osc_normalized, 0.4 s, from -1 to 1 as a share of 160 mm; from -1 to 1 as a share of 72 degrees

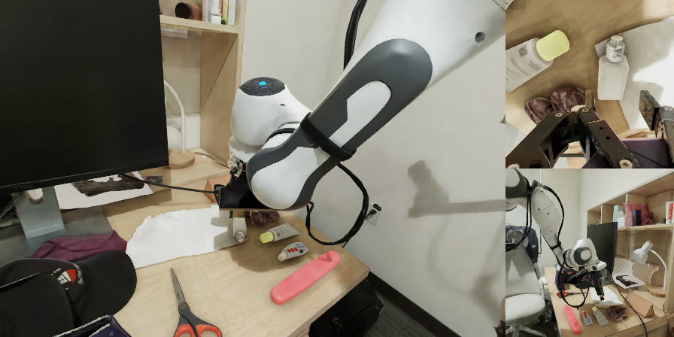R 669 18 65, 26 -22 -94, 65 76 0, 48. Camera 314 406 440, 59 -68 -43, -73 -68 9

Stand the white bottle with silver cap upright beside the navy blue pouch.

[0.008, -0.012, -0.156, 0.000, 0.000, 0.000, -0.08]
